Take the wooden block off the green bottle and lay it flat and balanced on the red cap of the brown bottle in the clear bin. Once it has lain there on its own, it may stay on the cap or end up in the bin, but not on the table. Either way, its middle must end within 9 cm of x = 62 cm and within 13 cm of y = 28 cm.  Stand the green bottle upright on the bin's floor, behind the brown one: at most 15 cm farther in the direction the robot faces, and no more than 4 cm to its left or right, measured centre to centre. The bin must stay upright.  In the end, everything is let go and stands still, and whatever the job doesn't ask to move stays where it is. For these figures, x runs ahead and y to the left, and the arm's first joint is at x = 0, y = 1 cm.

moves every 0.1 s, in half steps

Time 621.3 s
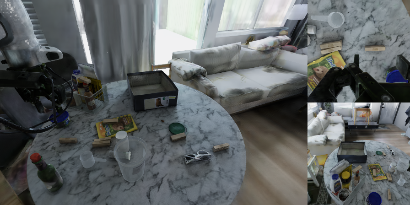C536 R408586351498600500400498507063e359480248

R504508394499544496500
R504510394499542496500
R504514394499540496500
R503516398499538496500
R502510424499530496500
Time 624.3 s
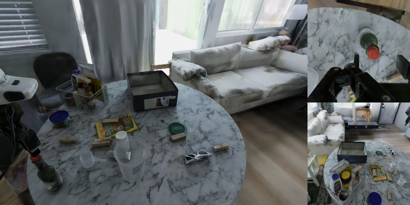C536 R409593318500600500410500543063e336498226

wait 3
R500518500
R502534500
R502548500
R501558504
R499558504
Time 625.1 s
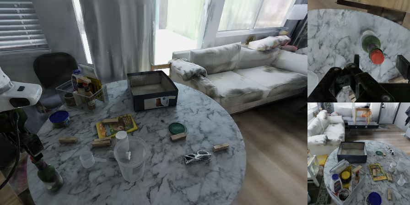C536 R410597316500600498410500543063e339496226

R499544506e560512467
R493536513
R490528516506500500500
R490524514507500498500
R488516514506500500500
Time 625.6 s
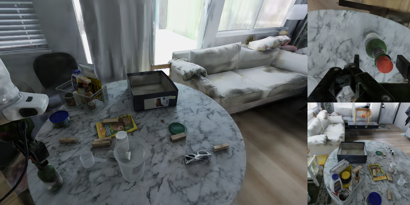C536 R411604316500600497410501543063e351498221

R486512513506500500500e527534466
R487510511506500500500e519530472
R490512506
R488516505
R484512506
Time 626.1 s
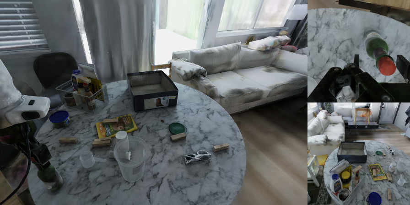C536 R411606316501600498410502544063e357502217

R484508508
R483502510506498501500e498518483
R485500509e490512489
R486500507504498501460
R486500507504498501460
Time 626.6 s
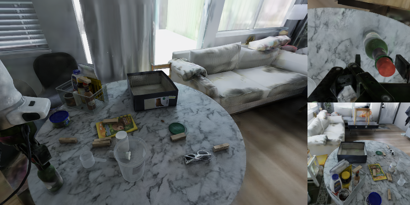C536 R411607317500600498410501544054e359504215

R486500507504500501460
R488500505504500501460
R493498504504500501461
R495498503502500500471
R498498501502502500473
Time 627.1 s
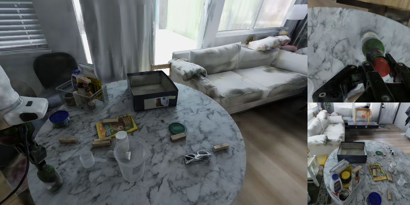C536 R409607317500600499410501543027e359505214

R500498502502500500473
R501498502502500500473
hold
hold
hold
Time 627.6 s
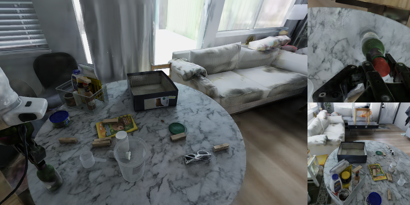C536 R409607317500600500410500544027e358505214

hold
hold
hold
hold
hold
R502474499
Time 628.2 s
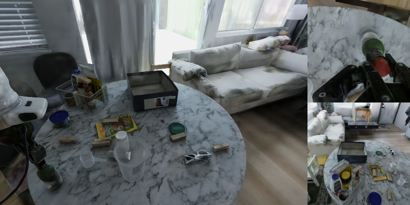C536 R409607318500600500410500543027e358506214

R502448499
R503402497
R505366495
R505340497
R503330503
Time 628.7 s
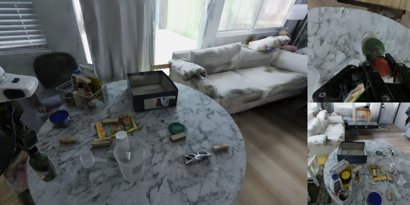C536 R409589318501600500410500544027e355509211

R503348519
R506370534
R511404554
R516428570493502502490
R521456581489504503490
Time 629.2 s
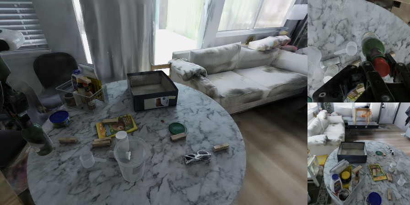C536 R410568326501600505409499541027e361507213

R524474593489506503490
R528486602489508501490
R531494607489508501490
R533498607489508501490
R535498608492508500490
